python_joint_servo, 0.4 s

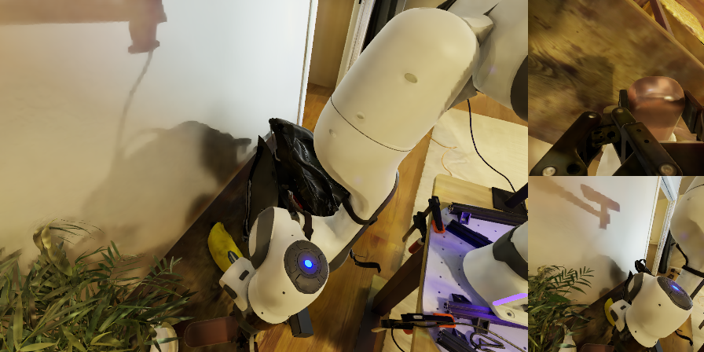R joints 17 43 9 -115 -95 178 80, 483 354 115, 30 22 -93, -60 80 0, 49. Camera 369 430 782, 31 -58 -76, -88 -47 0
arm.servo_j([0.299, 0.752, 0.165, -2.002, -1.657, 3.110, 1.403])
arm.gripper.move(0.049)

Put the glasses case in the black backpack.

arm.servo_j([0.073, 0.490, 0.453, -2.207, -0.866, 2.723, 0.627])
arm.gripper.move(0.010)
